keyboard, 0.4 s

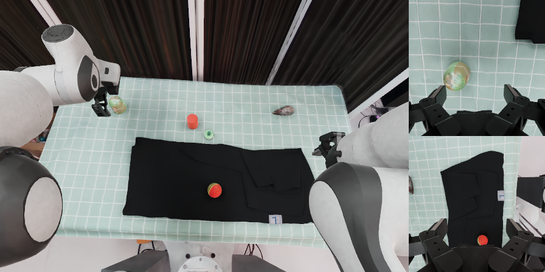R 265 537 116, 0 100 4, -7 4 -100, 85. L -332 746 412, -1 100 0, 2 0 -100, 85. Camera 864, 1 93 36, 100 -1 0

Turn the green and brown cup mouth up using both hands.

L> a4 f11 w15
